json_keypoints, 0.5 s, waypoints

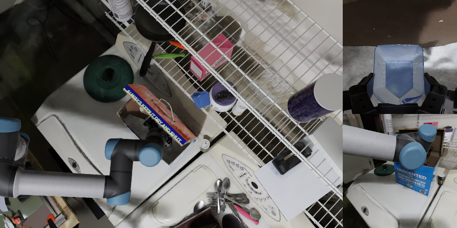R 641 -252 173, 38 33 -86, 11 -94 -32, 61. Camera 523 -465 1448, 15 17 -97, 77 -64 0
{"arm": {"points": [595.7, -291.6, 276.9, 636.8, -213.3, 186.3, 645.6, -289.9, 160.5]}}

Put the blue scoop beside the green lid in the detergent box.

{"arm": {"points": [606.4, -287.2, 260.4, 637.0, -198.8, 171.7, 647.0, -286.4, 138.0]}}
